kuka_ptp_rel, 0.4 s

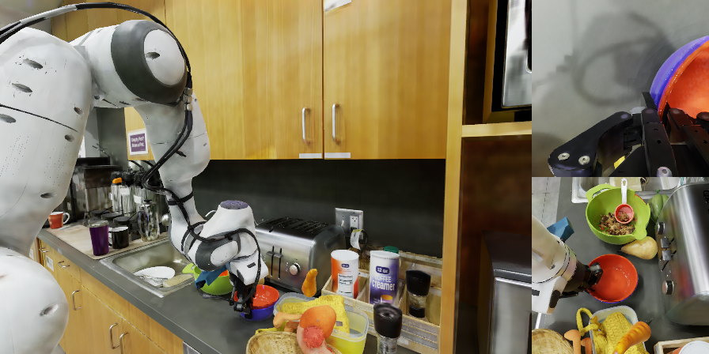R joints -4 18 3 -144 21 177 56, 515 -27 37, 24 5 -97, 95 18 25, 7. Camera -91 -391 489, 89 44 -9, 44 -90 -3

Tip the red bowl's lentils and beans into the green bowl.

PTP_REL {A1 0.33, A2 -0.03, A3 -0.21, A4 -0.03, A5 0.40, A6 -0.01, A7 -0.27}
GRIP(0.0)
